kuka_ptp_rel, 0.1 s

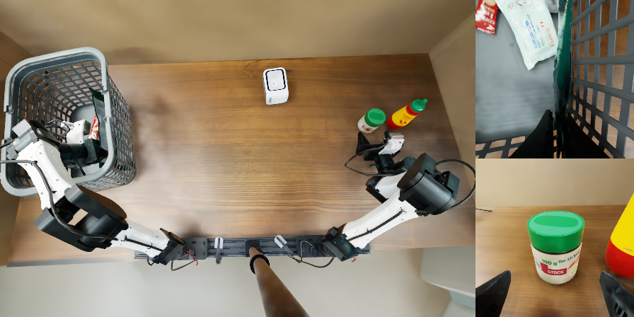R joints -46 128 37 74 -46 -10, 386 -470 46, 98 3 -19, 3 -100 -2, 98. L joints 46 108 93 -70 20 33, 301 482 150, 31 -17 -93, 17 -96 23, 6. Camera 43 34 905, 29 1 -96, -2 -100 -2

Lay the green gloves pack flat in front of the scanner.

L: PTP_REL {A1 0.50, A2 -1.58, A3 3.12, A4 -2.09, A5 0.10, A6 0.92}
L: GRIP(0.0)
